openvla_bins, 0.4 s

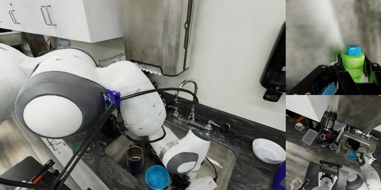R 126 447 629, -21 91 37, -83 4 -56, 36. Camera 742, -4 -86 -51

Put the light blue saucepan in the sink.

128 128 128 128 127 127 2
